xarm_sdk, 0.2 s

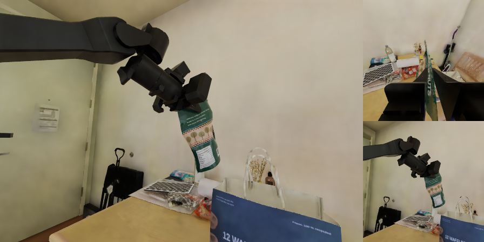R 438 -154 465, 82 -45 -36, -47 -88 4, 8. Camera 72 -258 398, 92 37 9, 37 -93 3
arm.set_servo_cartesian([438.2, -153.8, 464.8, 173.4, -68.9, -21.8])
arm.set_gripper_position(80)

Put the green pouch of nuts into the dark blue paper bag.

arm.set_servo_cartesian([406.0, -210.3, 469.0, 172.6, -68.6, -36.4])
arm.set_gripper_position(0)
